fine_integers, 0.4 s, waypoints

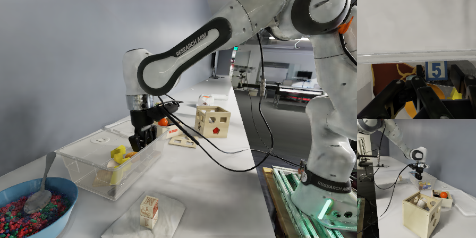R 594 111 43, -14 1 -99, 11 99 -1, 42. Camera 365 617 354, 23 -93 -30, -96 -26 8
59364,11129,4314,-1719,-29957,-44,4235

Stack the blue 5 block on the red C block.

59276,11165,3988,-1574,-29993,-83,4165
